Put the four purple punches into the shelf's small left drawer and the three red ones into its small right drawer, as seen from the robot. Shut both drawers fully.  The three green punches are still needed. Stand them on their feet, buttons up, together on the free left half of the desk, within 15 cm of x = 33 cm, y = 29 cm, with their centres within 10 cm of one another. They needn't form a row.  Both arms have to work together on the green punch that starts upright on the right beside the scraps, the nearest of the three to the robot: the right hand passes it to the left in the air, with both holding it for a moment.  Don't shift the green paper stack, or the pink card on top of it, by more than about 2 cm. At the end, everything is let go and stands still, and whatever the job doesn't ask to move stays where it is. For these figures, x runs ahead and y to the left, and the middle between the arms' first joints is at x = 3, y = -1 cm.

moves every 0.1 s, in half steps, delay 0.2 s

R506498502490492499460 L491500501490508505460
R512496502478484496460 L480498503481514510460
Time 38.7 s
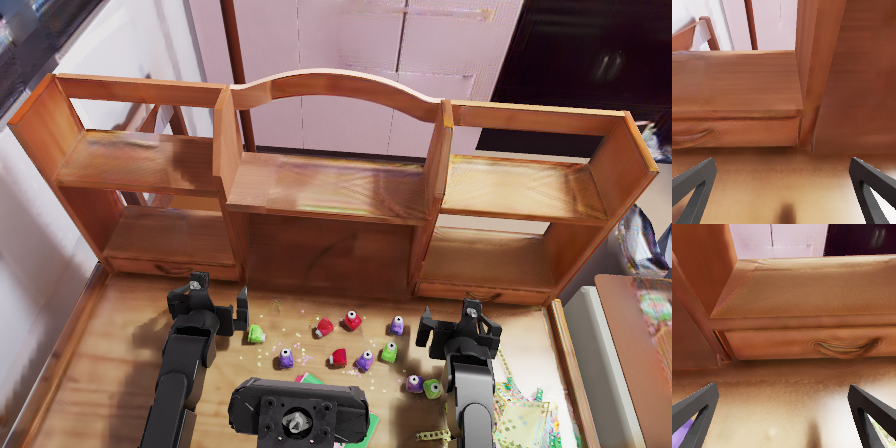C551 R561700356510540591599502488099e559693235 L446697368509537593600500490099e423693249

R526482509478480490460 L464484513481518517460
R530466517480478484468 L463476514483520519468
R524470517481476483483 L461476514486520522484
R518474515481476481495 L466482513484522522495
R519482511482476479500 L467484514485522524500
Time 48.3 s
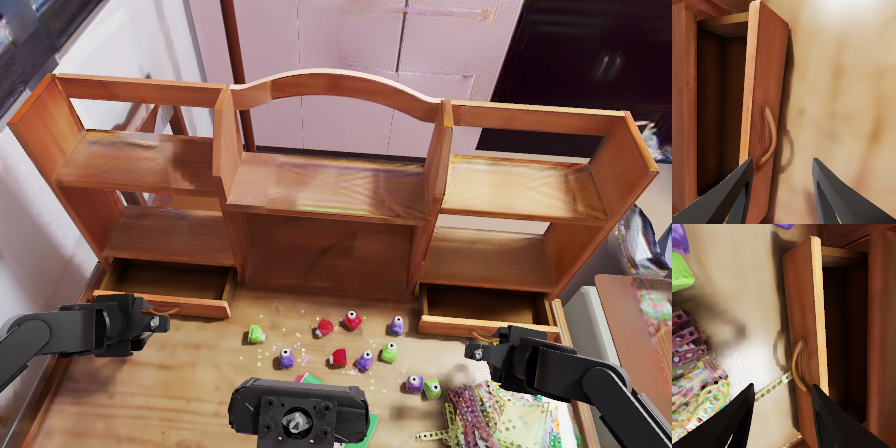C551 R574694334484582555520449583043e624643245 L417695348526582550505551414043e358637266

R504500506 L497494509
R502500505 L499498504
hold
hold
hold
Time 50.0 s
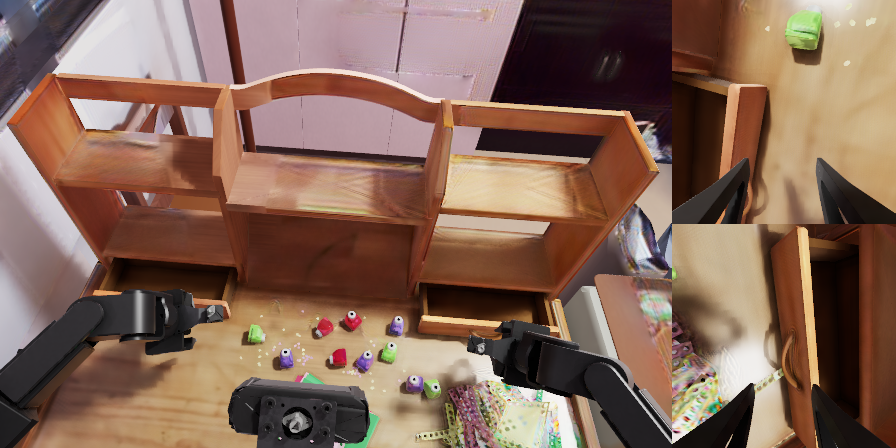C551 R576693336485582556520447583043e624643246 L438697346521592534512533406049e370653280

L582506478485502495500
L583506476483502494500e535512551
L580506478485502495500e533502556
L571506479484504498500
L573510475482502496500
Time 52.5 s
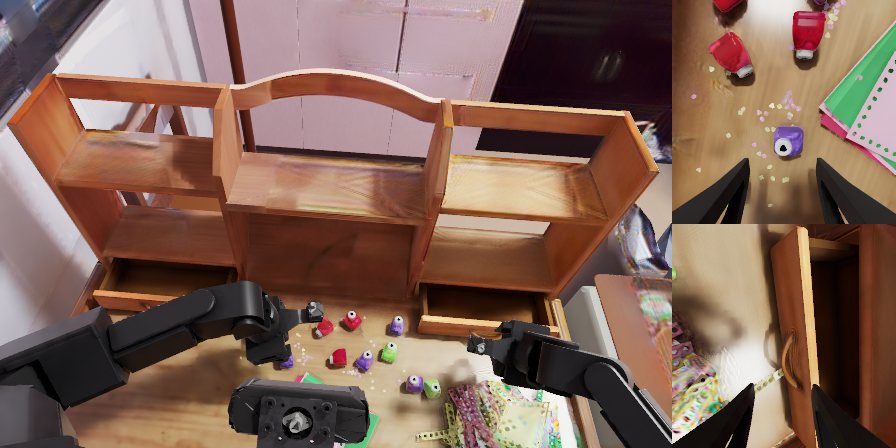C551 R576693336485582556520447583043e624643246 L479700337526596506517502401049e391653311

hold
hold
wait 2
L504516495496502501500
L508534490494504500500
L506550494
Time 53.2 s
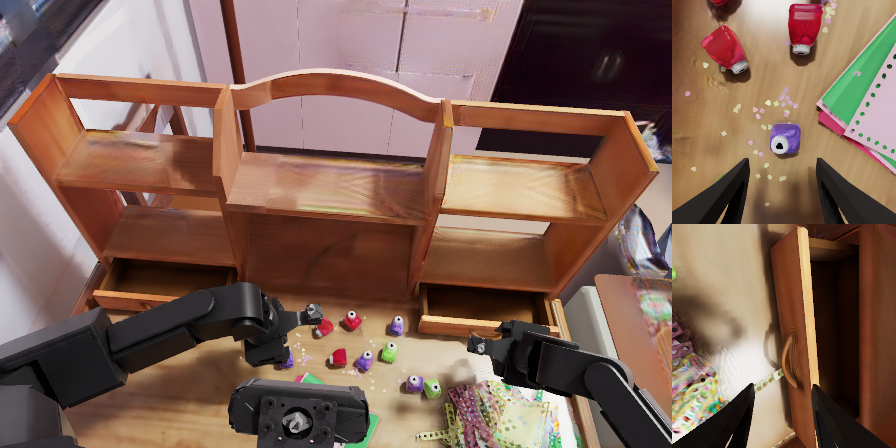C551 R576693336485582556520447583043e624643246 L478701336525597505516501401049e390653311

L505556498e512502508
L505556498499500502500e512502508
L501548504503502503500
L504522514
L504510506
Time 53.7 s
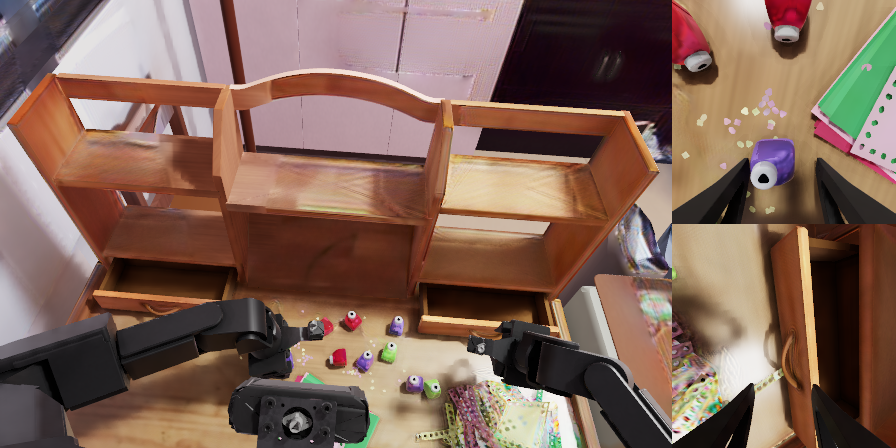C551 R576693336485582556520447583043e624643246 L479712335526596503514499401049e392654311

L508504501
L508502501
L508498501502500501493
L506492502502500501493
L504492499500500500475
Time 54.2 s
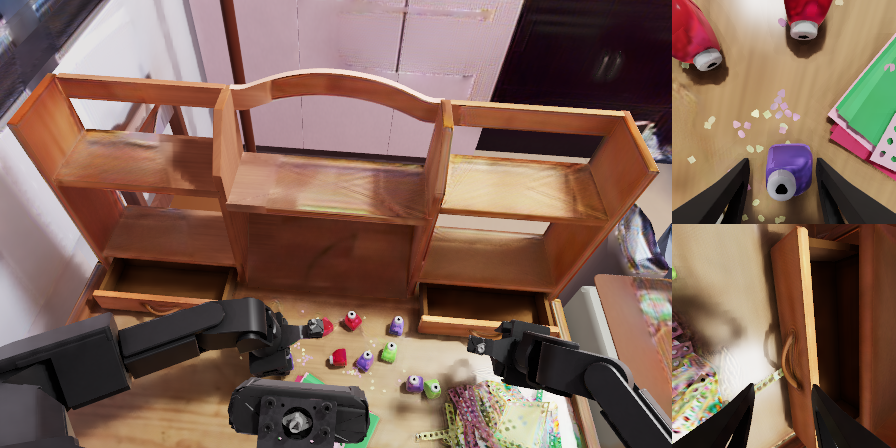C551 R576693336485582556520447583043e624643246 L479713336526597503515500401048e392654312

L503494499501500498479
L505476504503500497490
L506458508505500498493e495476515
L507432509506502496493e491466520
L501418509505504498493
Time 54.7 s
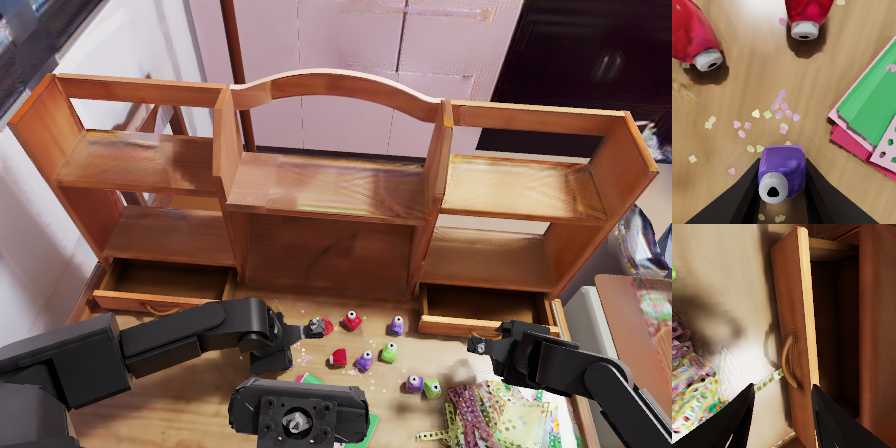C551 R576693336485582556520447583043e624643246 L479712336525597504516500401029e392653312

L495436496500502500490
L497448490498500499490
L499466496e492474512
L500480500e492478510
L494492500
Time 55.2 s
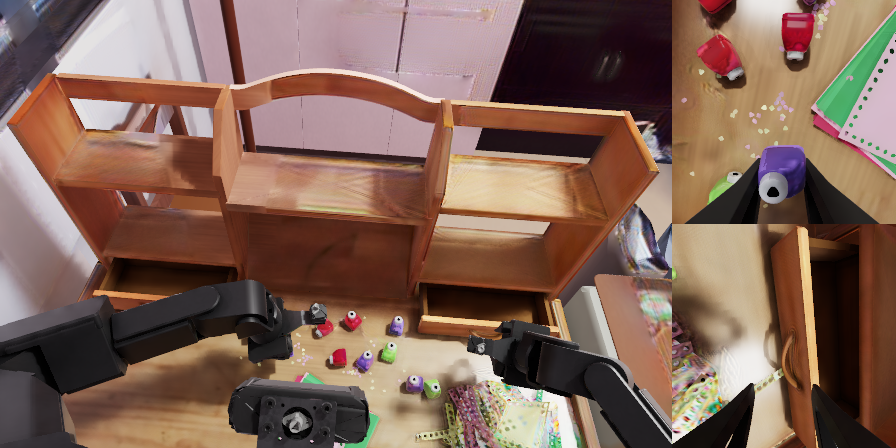C551 R576693336485582556520447583043e624643246 L480698336526596503516499401029e391648315

L496496494
L498496495
L498496495
L499498496
hold
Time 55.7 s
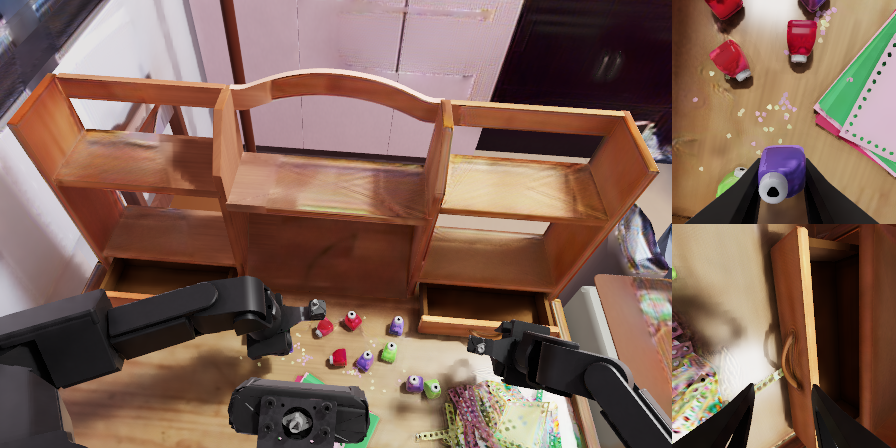C551 R576693336485582556520447583043e624643246 L480697336526597504515500401029e390646316

hold
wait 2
R479502505495506502500 L477498505500488500490
R459504513490512503500 L456496510500478500490
R427506521488512509500 L435496511499470502490
R423510519487514508500 L433496510500466500490e449474465
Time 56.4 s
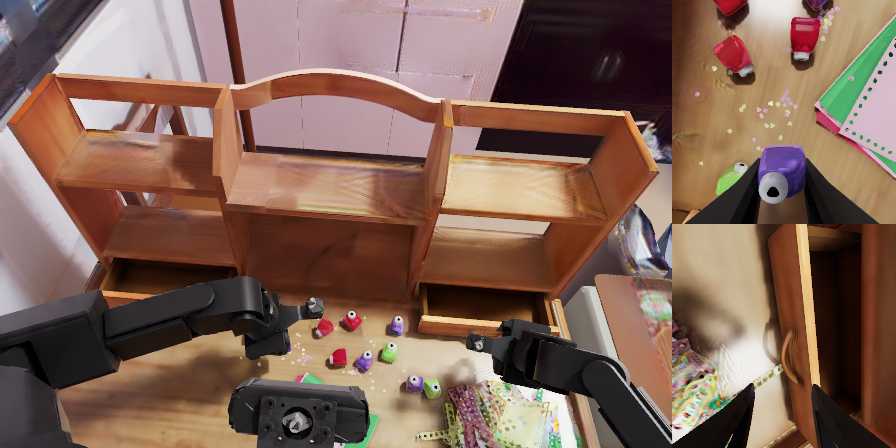C551 R575694337489583554523449583043e622646248 L477697337525597506520501402029e388644315

R422510521487514508500 L435496509501468498490e451470465
R425510520484514509500 L431496509499470502490
R425508520484514509500 L433496510500468500490
R427510521486516510500 L435496509501466498490
R425510520485516512500 L433496510498466499490
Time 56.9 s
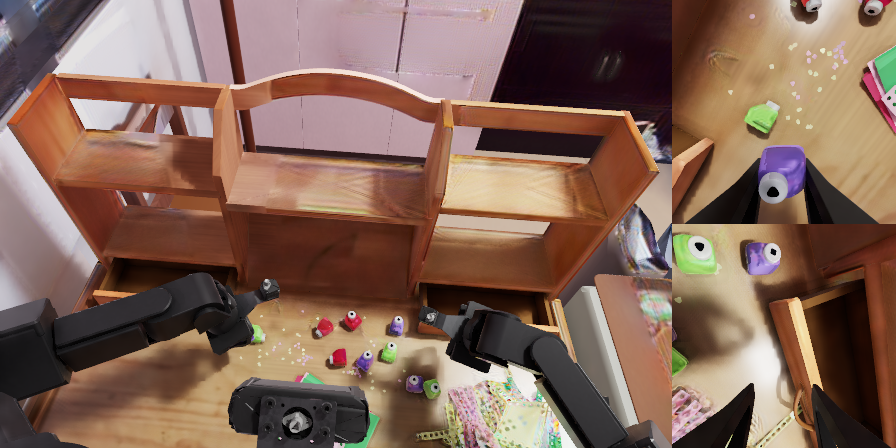C551 R558695342493589545538461584043e611660262 L460696341522597513549501413029e376638307

R424512517483514511500e461516562 L434494513500466500490
R425510520486514510500e466504564 L438494520500464500490
R432510518485512505500 L441496522500464500490
R426514518485516512500 L453498536502464501490
R420514516485514514500e453508555 L461502544500462500490
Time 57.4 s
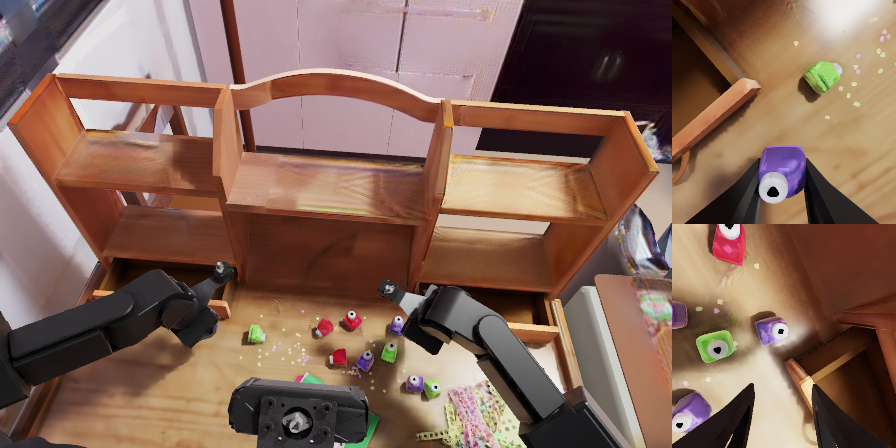C551 R541697348493593535554474580043e599667276 L443694345517597519574500433029e368634298

R428512517485516512500e468490561 L475504557500462500490
R439508523487514506500 L487508566498462499490
R432512518486514510500 L505508574499464497490
R421514514486514514500 L508500584503464499490
R438512514490512511500 L505500587503464499490e544512554
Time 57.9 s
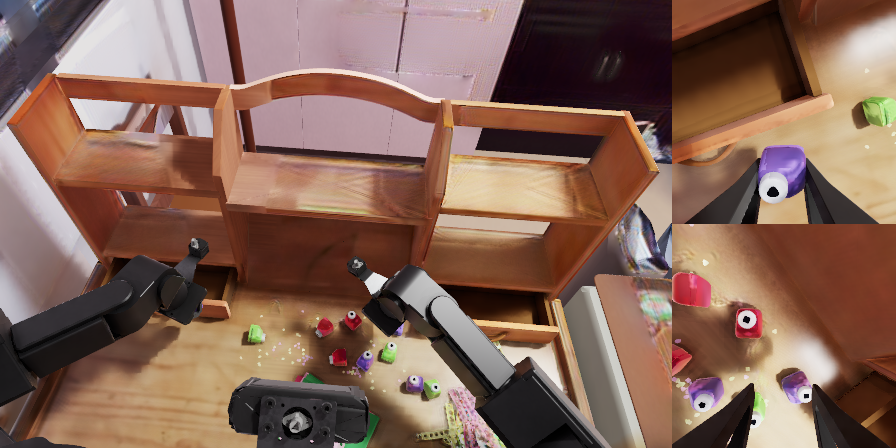C551 R524699354489596526569489571043e588669289 L436695355510597523592500460029e370636299

R451512512490512509500e474486537 L504502584503464499490e546508555
R475510506492506504500e501472534 L500522566499472502490
L505544546499480502490
R508504496 L500538523497488501490
R510508495e523472512 L497536508
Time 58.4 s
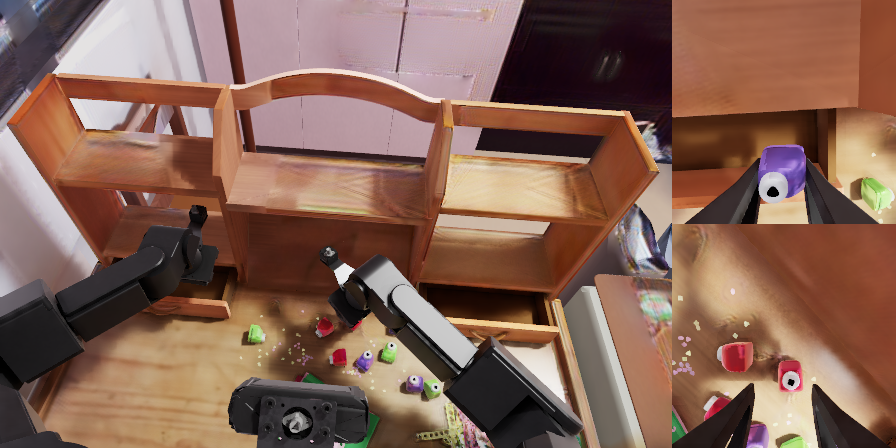C551 R509700357483596521575500566043e580667299 L437695373504596527599499487029e379639309

R510508495e529464519 L496540501
R516500502502498494500 L496546494
R502496501 L501538496
R495500496e516468521 L504530499e511508506
R495502496e518460526 L504526501e511508506
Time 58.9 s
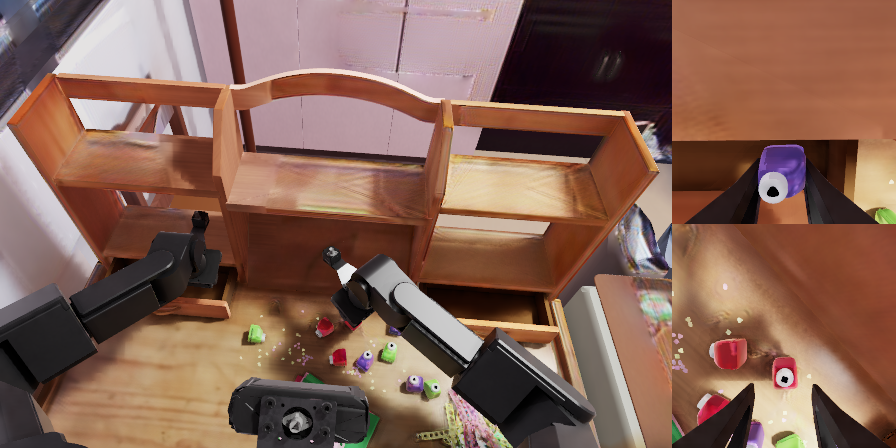C551 R511701357484597520576499566043e583663301 L436702374503596527600500491029e382643310

R507498498 L500526500
R502496501 L502522505
R497498497e512466521 L503524503
Re514460526 L504526499
R506498500 L501522498
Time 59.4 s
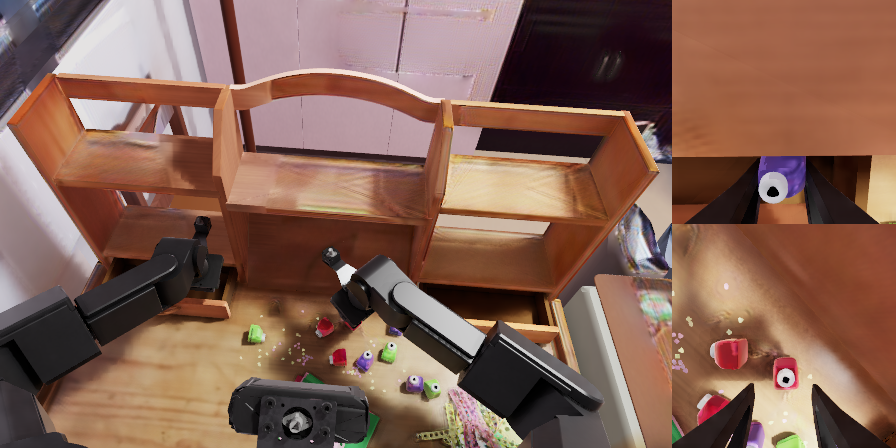C551 R511701357483597520576500565043e585659304 L437706375503596527600500491029e383644311

L503514499
R497504497 L502510501
R497504497 L503510499
L503510499
L503510499
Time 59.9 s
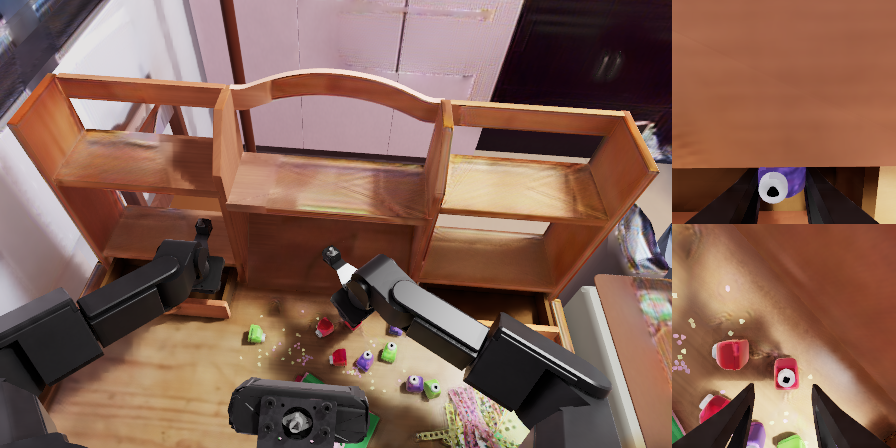C551 R511701357483596520576500566043e586655306 L437708375503596527600500491029e383645311

R503498503 L503510499
L502504501
hold
hold
hold
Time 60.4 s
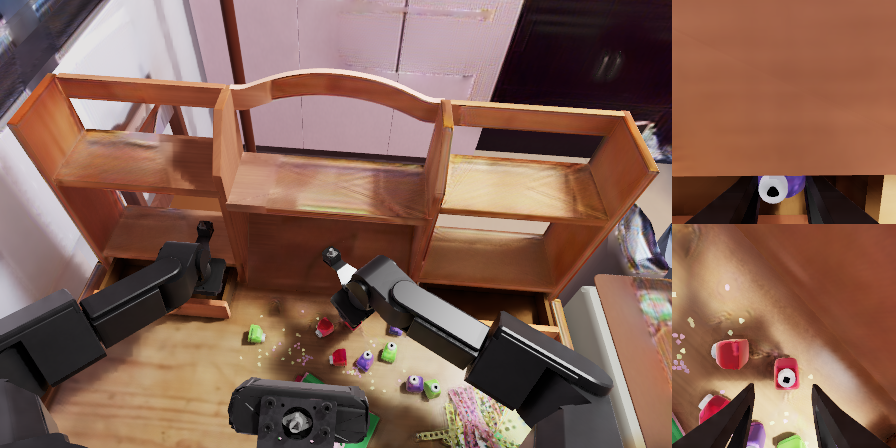C551 R511701357483597520576500566043e586654307 L437709374503597526600500491029e384645311

hold
R505522498500492500500
R508546494498482499500
R516564497495492496500
R520572505496504494500e496504499
R513552500e496504501
R509532493495502496500
R505512498
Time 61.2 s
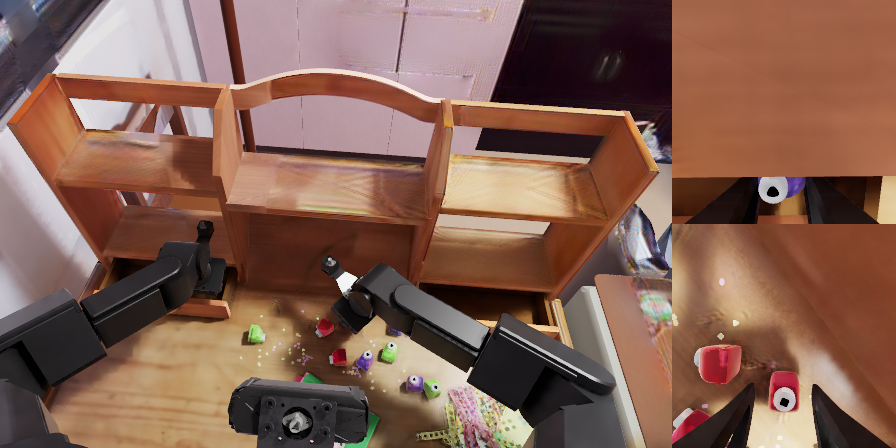C551 R511709357480596520569499572043e587654306 L437709375503597526600500491029e384646311

R505512498
R504508499498502499495
R504504499498502499495
R504504499498502499475
R503504499498502499478
R503486503500502500490e506484508
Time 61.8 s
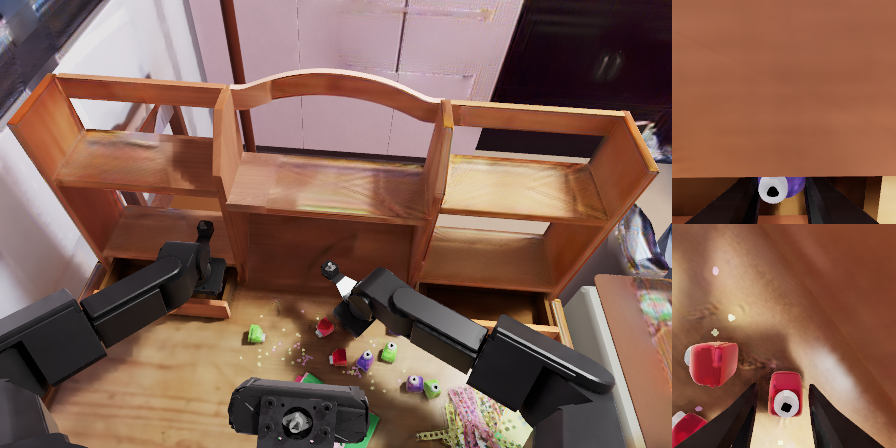C551 R511710357481596519570499572033e587654307 L437709375503597526600500491029e384646311

R501468509504500501493e508476513
R503444510507498498493
R496426505506498500493
R487434495501496503490
R490446492499496504490
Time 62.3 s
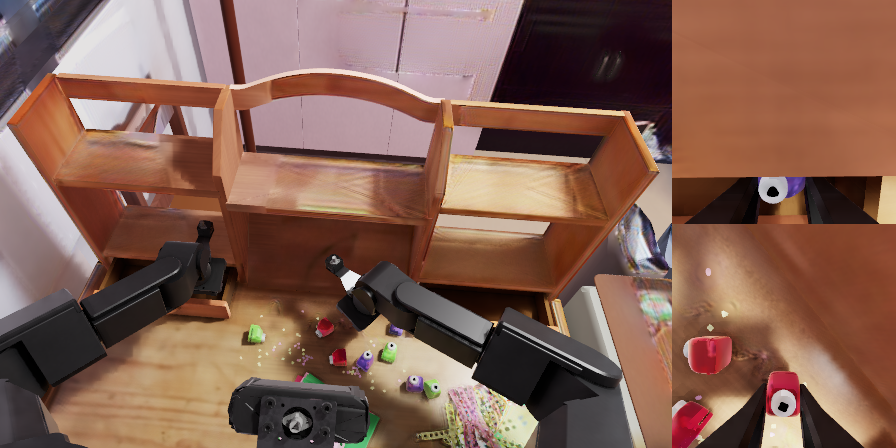C551 R513705357483597519571498570025e588651308 L437709375503597526600500491029e384646311

R495468496e508470513
R497482501e506476513
R501490503
R497496497
R495496496
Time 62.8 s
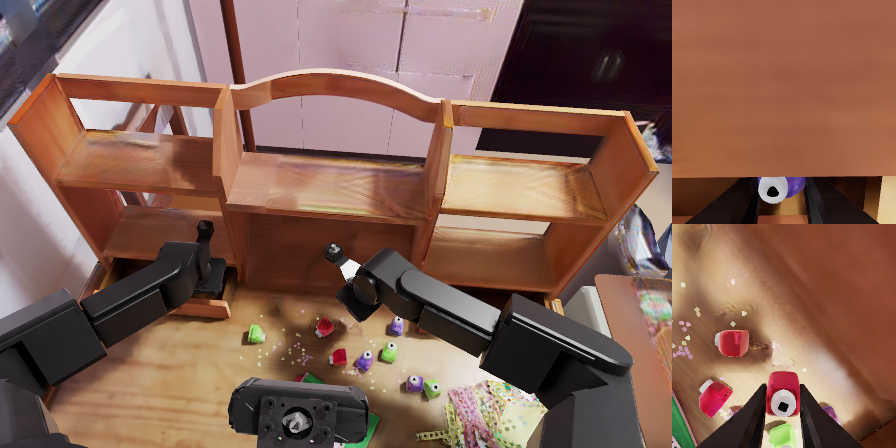C551 R513697357482597518571500570025e590646310 L437709375503597526600500491029e384646311

R495496496
R497498497
hold
hold
hold
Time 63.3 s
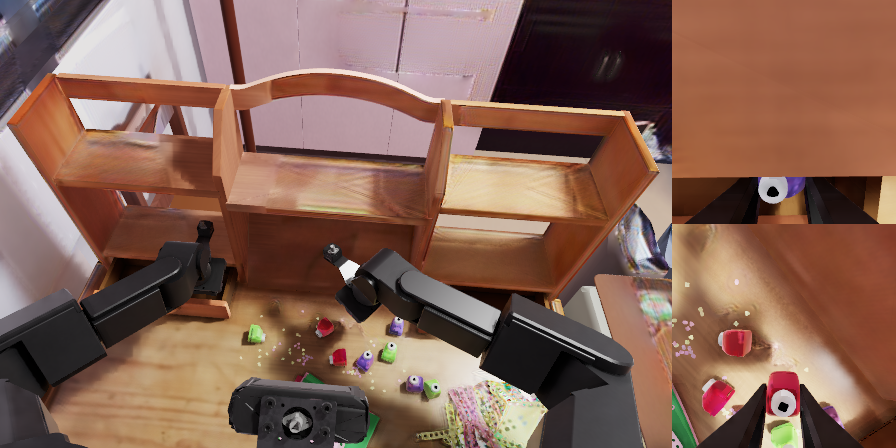C551 R512697356481597518570500571024e591645310 L437709375503597526600500491029e384646311

R522496493501508498490
R545492486501516498504
R563492478500520500490
R567494473499524502493e553482464
R563500465497522501493e551480463
R564500463496518499493
R561492471499522502490
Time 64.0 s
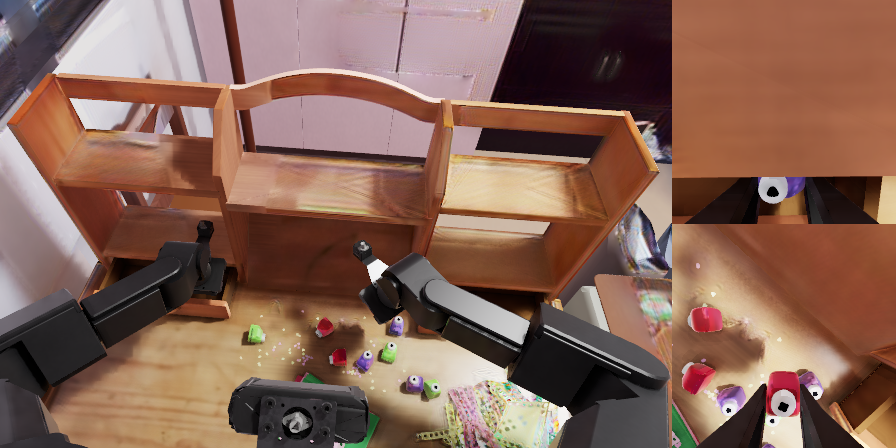C551 R525695354485596523582499557025e599643304 L437709375503597526600500491029e384646311

R562494469499524504490
R562500463497522503490
R562500463496522501490e543476458
R562496469497524501490e539472461
R567494473498524499490
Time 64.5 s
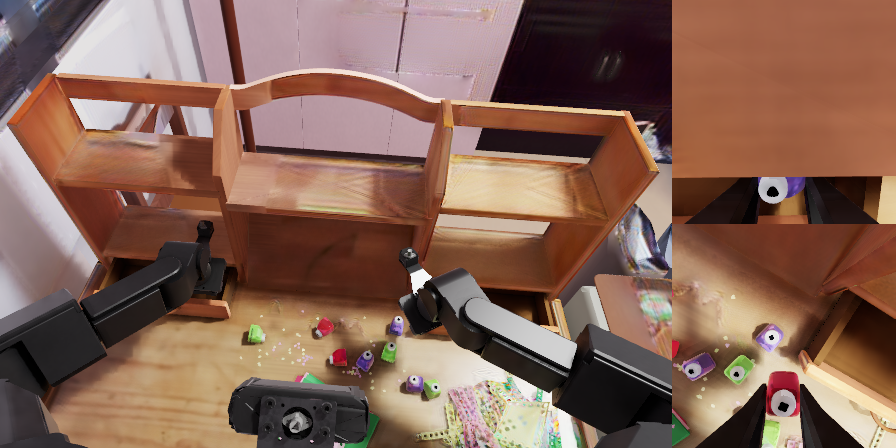C551 R542692348490596525592499539024e610639294 L437709375503597526600500491029e384646311

R559490500499530502490
R555496519499536502490
R530508542497534503490
R517516561496532501490
R498518576497528501490
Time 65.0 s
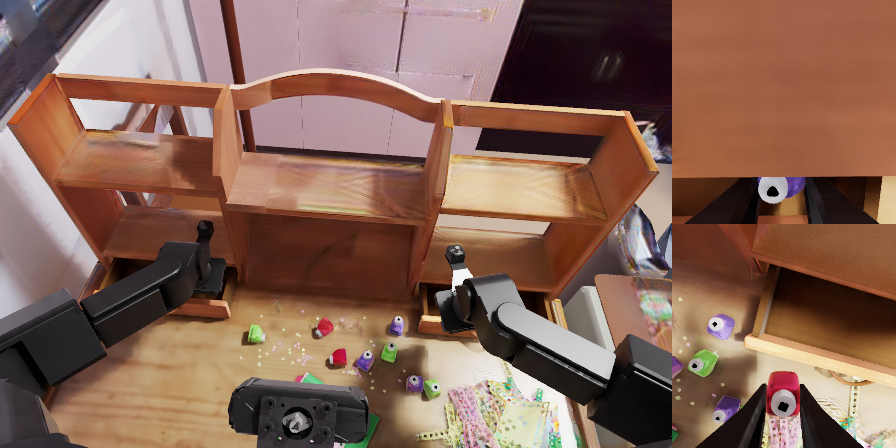C551 R558689347497596528599499514025e616634288 L437709375503597526600500491029e384646311

R489510585501526503490e454504564
R497526567500522500490e464504549
R504544544499512497490
R503542516496508499490
R503548499494504500490
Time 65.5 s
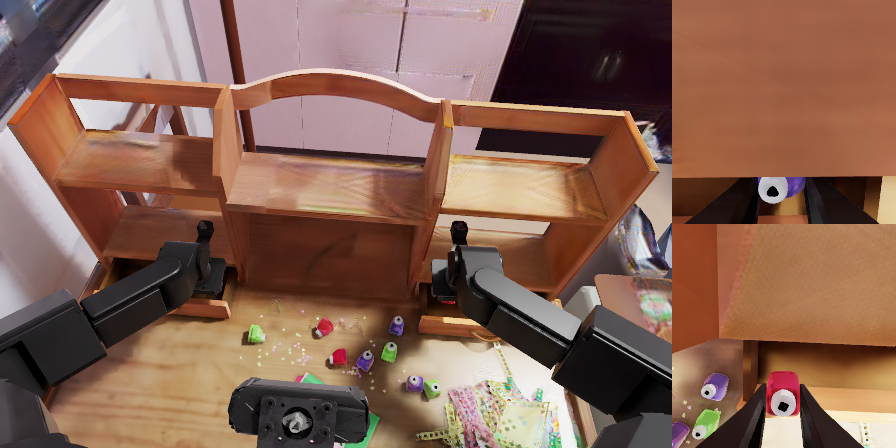C551 R558692363502596529600500494025e609636297 L437709375503597526600500491029e384646311

R496552492493502502490
R495556490491504501490
R494546492493502502490
R495536496
R498536495
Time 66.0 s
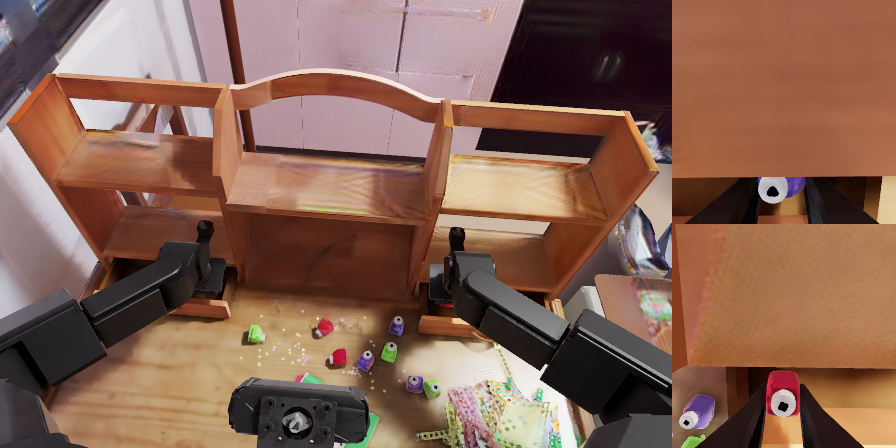C551 R559700364504596528600499492025e607639298 L437709375503597526600500491029e384646311

R494536494
R493534495
R493532495
R495534496
R496528494
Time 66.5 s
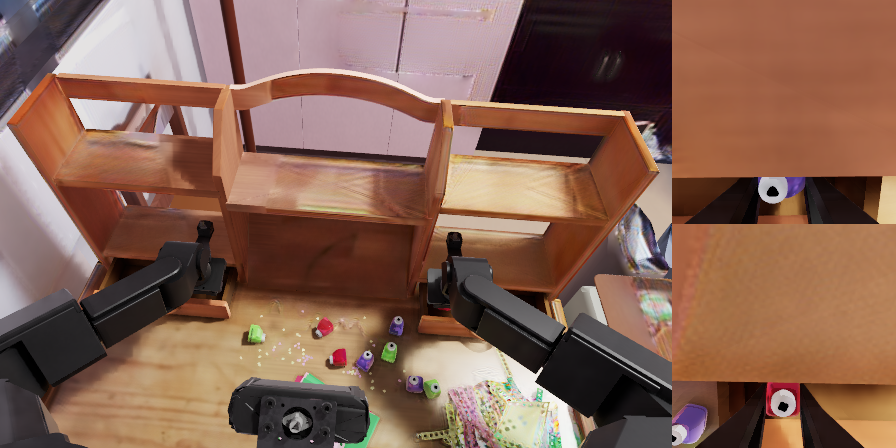C551 R559704365504596528600498492025e606641298 L437709375503597526600500491029e384646311

R494522494
R493516495
R494516494
R493516495
R493516495
R495514496
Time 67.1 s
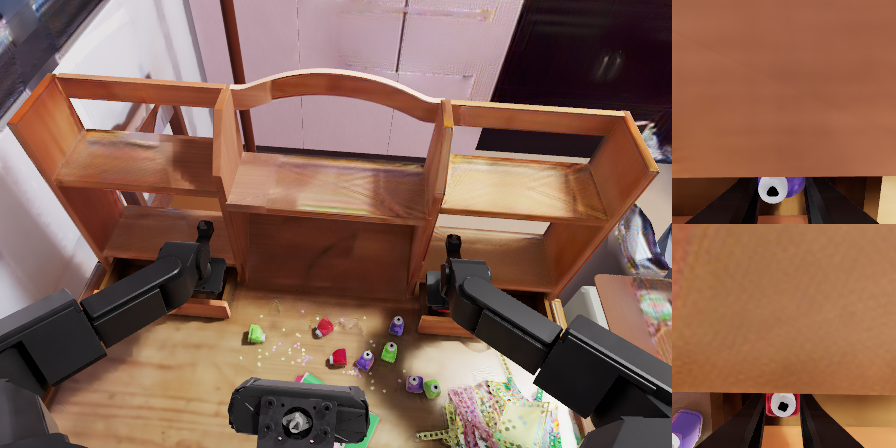C551 R559706364504596527600498492025e605642298 L437709375503597526600500491029e384646311

R499508497
hold
hold
hold
hold
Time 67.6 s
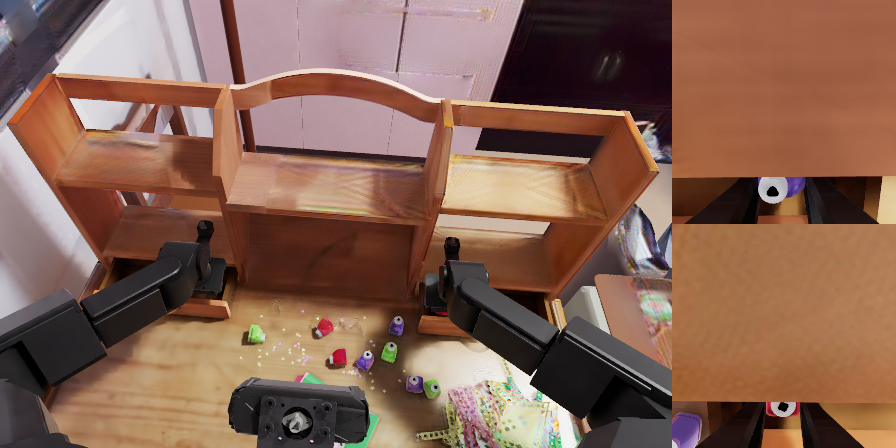C551 R558708364503597526600499491025e605643298 L437709375503597526600500491029e384646311

hold
hold
hold
R500500500502500501514
R500500500502500501510
R501500498500500500507
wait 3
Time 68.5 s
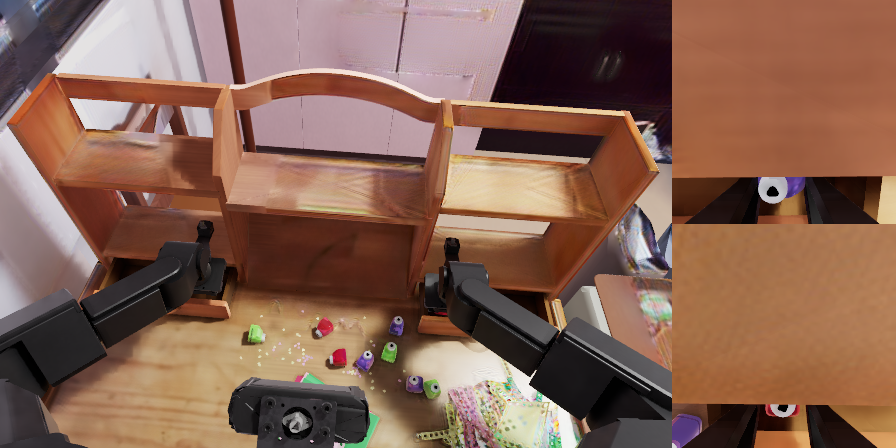C551 R558708364503597526600499491034e605643298 L437709375503597526600500491029e384646311

R501472504504500499500
R501448509507500498500
R499430497507488498517
R508418488510480497517
R517444459505474498510
R508472437501466498500
R505488451501476498500
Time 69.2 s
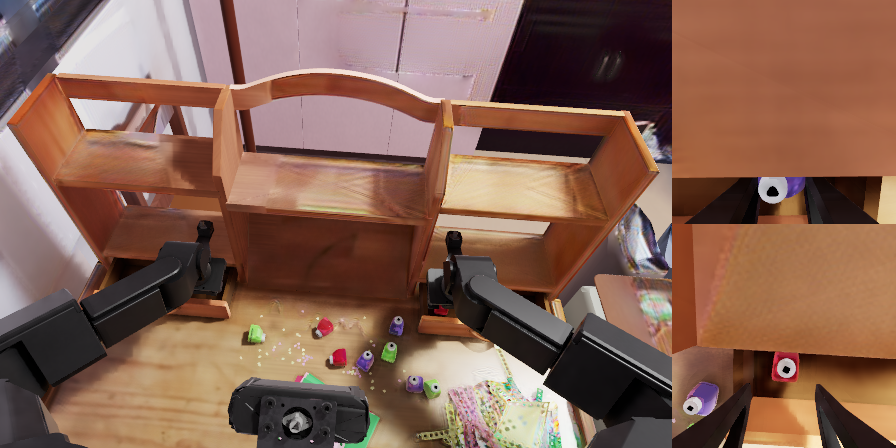C551 R558698361500596527600500499049e609639296 L437709375503597526600500491029e384646311

R499494449500476500500
R494498439498466499500
R492498433496464499500
R486500444499464497500
R464500458500462500500
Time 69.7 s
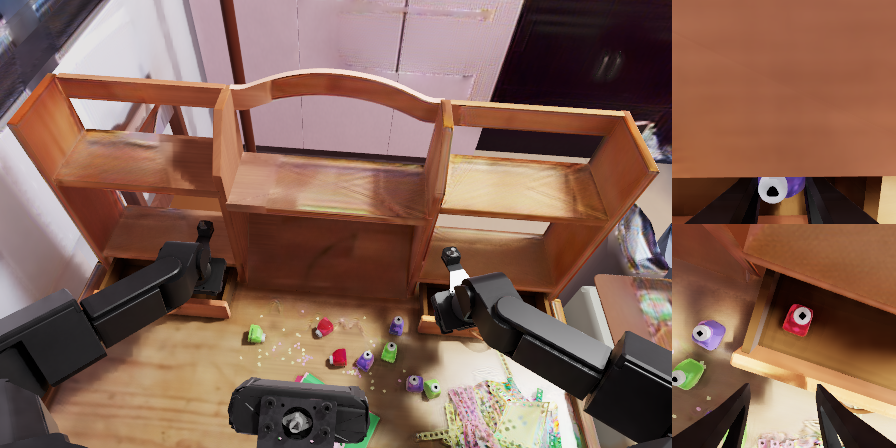C551 R557695348493596526597500526050e616634288 L437709375503597526600500491029e384646311

R458502464501462498500
R450502478503464499500
R438500489502462501500
R428496500504460499500
R426494510506462500500e466518541
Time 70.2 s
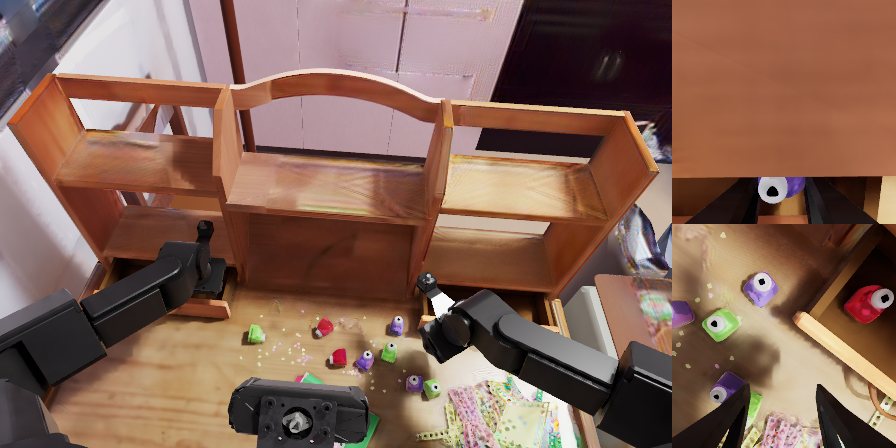C551 R548698338486597520583501556050e617633287 L437709375503597526600500491029e384646311

R431496509504464499500e466516541
R437502510503468499500
R438502512505466498500
R440500515505466498500
R440502515505466498500
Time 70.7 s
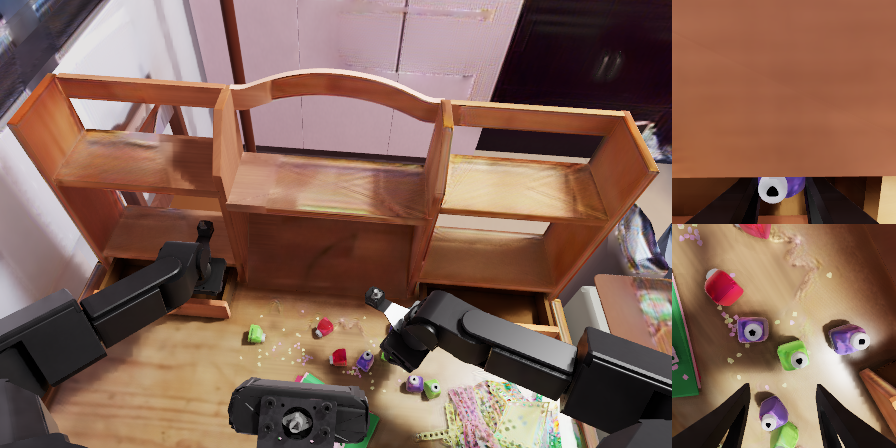C551 R529699336478597513559502581050e609637296 L437709375503597526600500491029e384646311

R442502513505468498500
R467500516505482498500
R473498516505484498500
R475500517506482496500
R468498518505484498500
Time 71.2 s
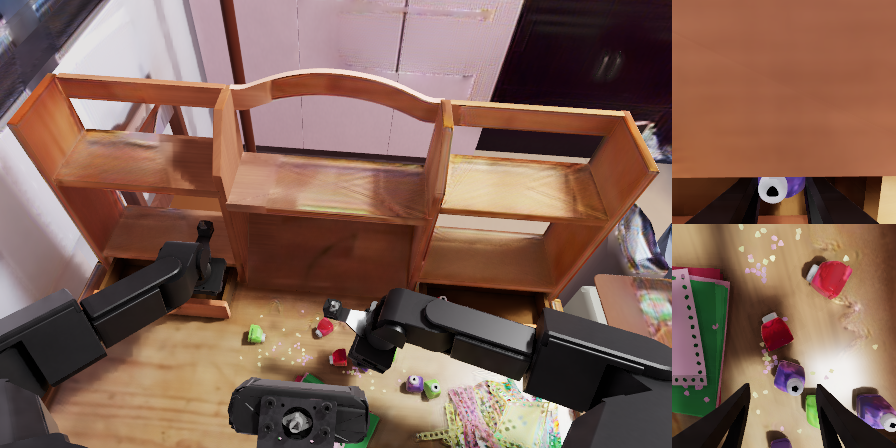C551 R515700334474596507535502594050e600639306 L437709375503597526600500491029e384646311

R471496515504486499500
R484498515505488498500
R488498515503492497500
R488496517505492498500
R486496514505492498500
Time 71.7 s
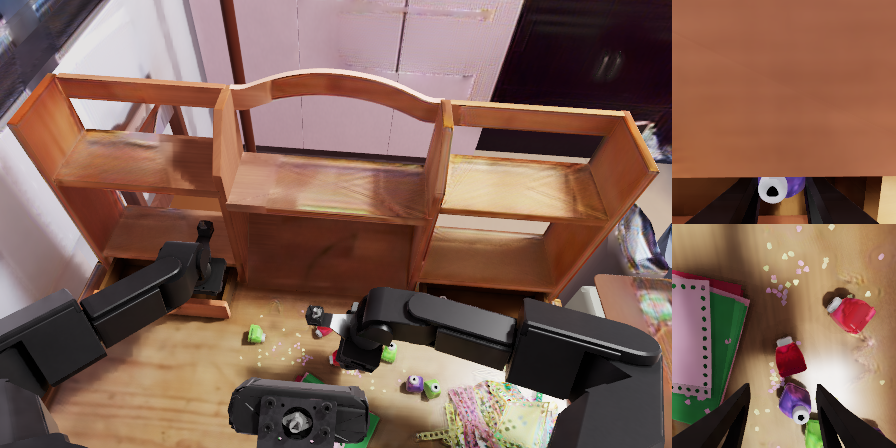C551 R508701334474596504522502597050e595639310 L437709375503597526600500491029e384646311

R488496515505494498500
R488496515505492498500
R494496517505494498500
R500494519
R505494517
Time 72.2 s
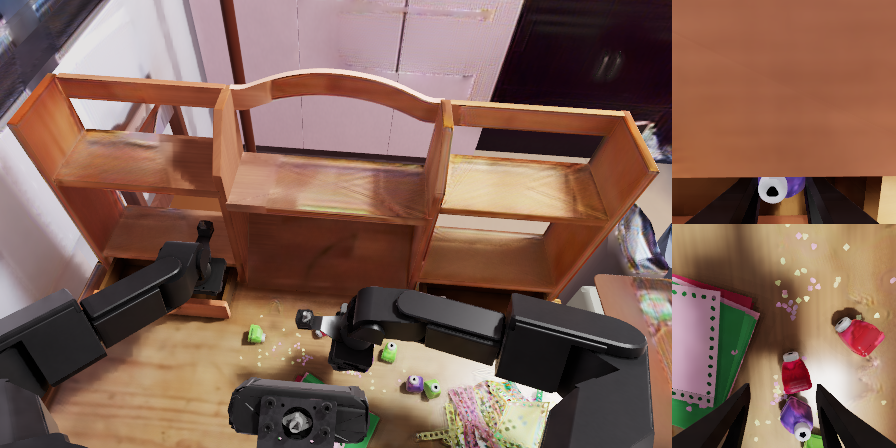C551 R504701334473596502515502599050e592639313 L437709375503597526600500491029e384646311

R505494517
R505494517
R505494517
R502496511
R501500504
hold
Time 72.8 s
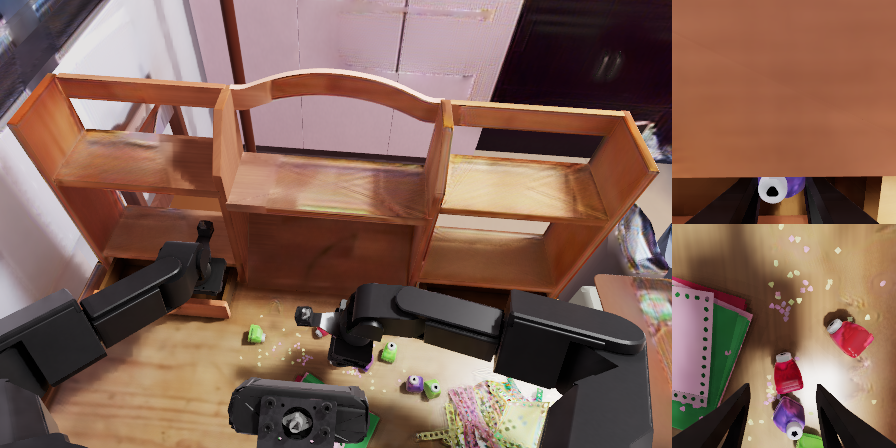C551 R505701336474596504515500599050e591638314 L437709375503597526600500491029e384646311

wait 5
R504516499498502499500
R508532496496504499500
R508548494
R504556489
R501558485496502501500
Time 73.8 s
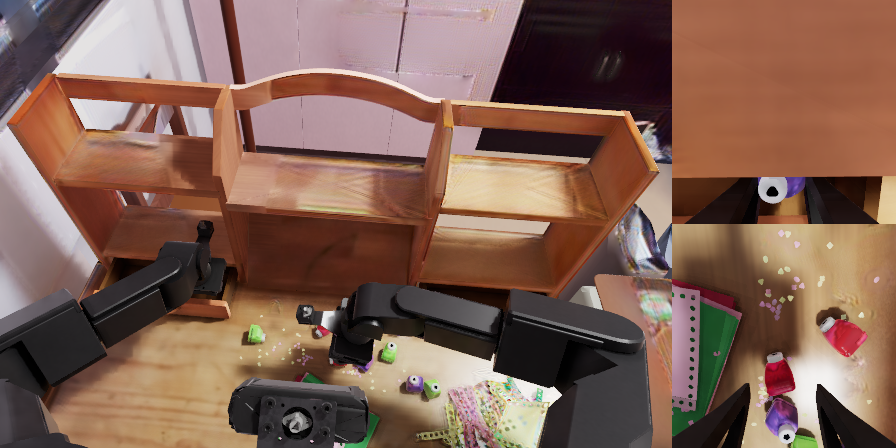C551 R505703338475597506516499599050e591638314 L437709375503597526600500491029e384646311

R500554487
R502534488
R500520487
R499512485
R497512484
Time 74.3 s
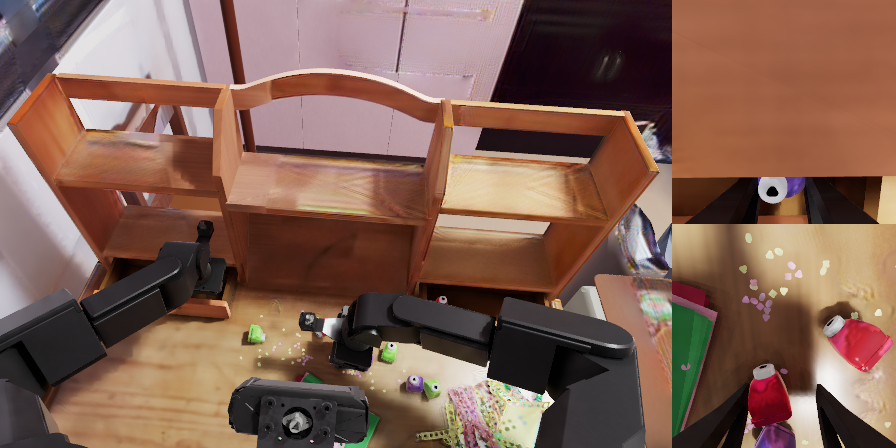C551 R506711339475597506517498598050e589642313 L437709375503597526600500491029e384646311

R499508485497498501488
R499502485497498501488
R500500487498500499473
R500500489497500501480
R496482492499500502491
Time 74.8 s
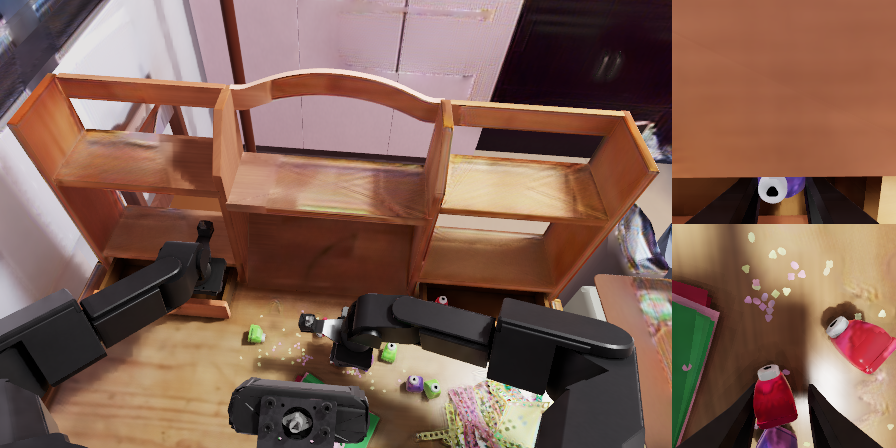C551 R506712338475597506517498599033e589642313 L437709375503597526600500491029e384646311

R496464499503500503491
R494438498503498503491
R494418500
R497422501502500505490e520476498
R503442492497500503490e518482496
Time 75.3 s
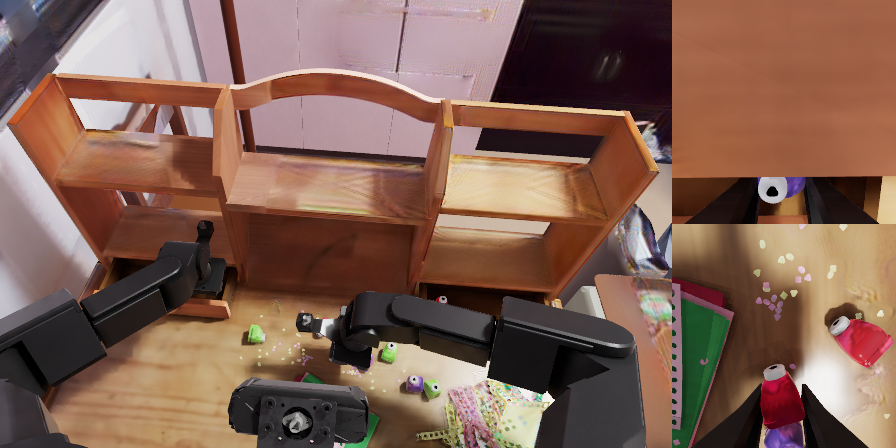C551 R505706337476597505516499599028e590641313 L437709375503597526600500491029e384646311

R505470487
R504482495
R506486500
R506488500
R506488500
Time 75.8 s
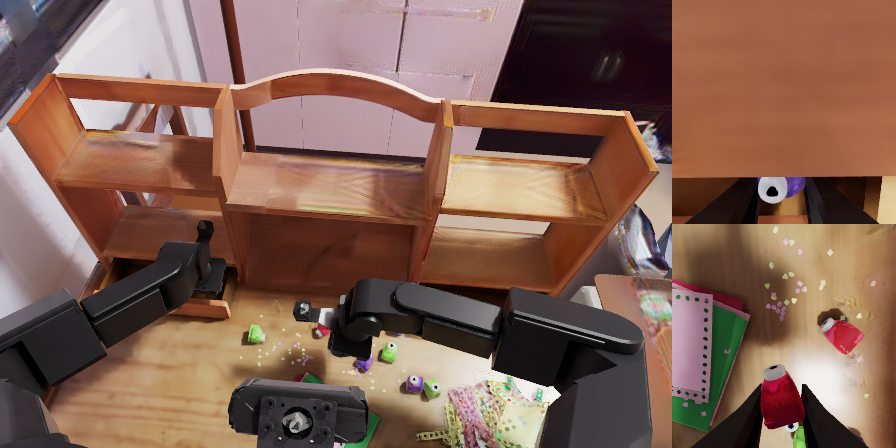C551 R504699336476597504516500599028e591638314 L437709375503597526600500491029e384646311

R506488500
R504488501
R500494500
hold
hold
hold
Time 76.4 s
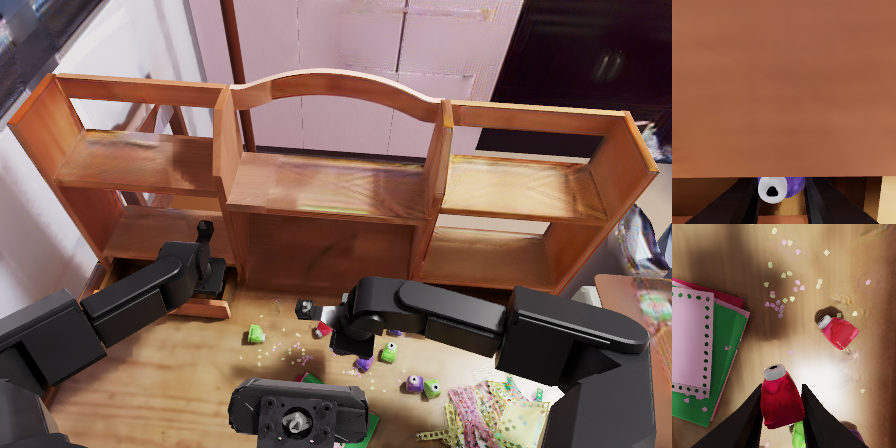C551 R505697337475597504516500599028e593637313 L437709375503597526600500491029e384646311

R523498502500512500490 L500500500500500500514
R545496505500526500490 L498500499500500500510
R564498504499534502490 L499474504504500501507
R565504496497536501490 L499446510506500500500
R563510489496536501490 L505426498506504500509
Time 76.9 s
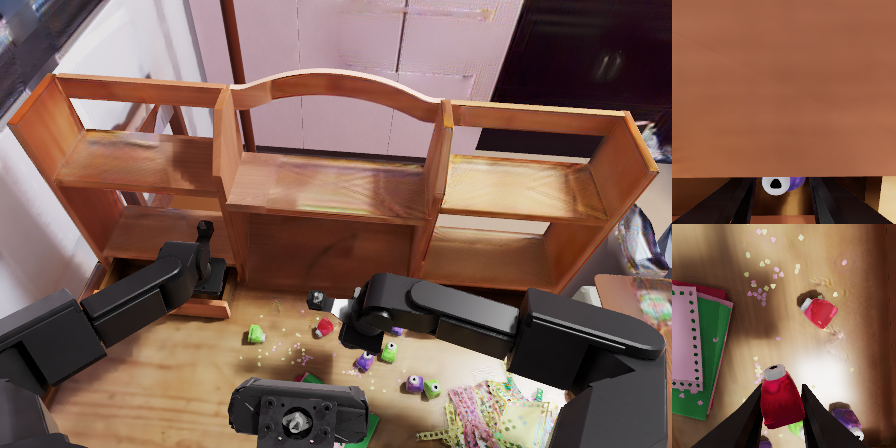C551 R511695340476597510529498596028e597636310 L437709375502597525600500492038e384645311

R561508490496536501490 L501416485506504500509
R560506494497534503490 L503446455503508499505
R558508493497532503490 L509476433500512500500
R538512490496522501490e521494476 L507492445497510501500
R538510490496522501490e521492478 L506504434496510501500
